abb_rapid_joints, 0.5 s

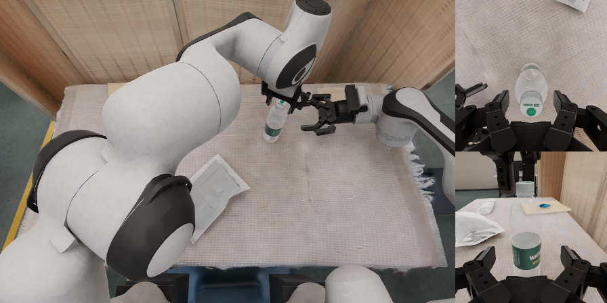R joints 97 -85 -108 -106 -6 118 -149, 579 -251 146, 3 97 -24, 100 -4 -1, 85. L joints -25 33 -15 -83 9 114 122, 570 -163 223, -2 1 -100, 46 89 0, 59. Camera 144 -14 873, 39 2 -92, 0 -100 -2
T_ROB_R: MoveAbsJ [97.5,-84.6,-108.5,-106.2,-6.1,117.6,-149.0], vmax, fine, tool0;
T_ROB_R: g_MoveTo 84.6;
T_ROB_L: MoveAbsJ [-24.6,33.2,-14.5,-83.5,8.9,114.4,121.5], vmax, fine, tool0;
T_ROB_L: g_MoveTo 59.0;

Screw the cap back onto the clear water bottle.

T_ROB_R: MoveAbsJ [96.7,-83.1,-108.1,-105.9,-6.1,115.7,-149.1], vmax, fine, tool0;
T_ROB_R: g_MoveTo 84.8;
T_ROB_L: MoveAbsJ [-24.6,31.6,-14.9,-78.4,8.3,108.6,119.6], vmax, fine, tool0;
T_ROB_L: g_MoveTo 69.6;
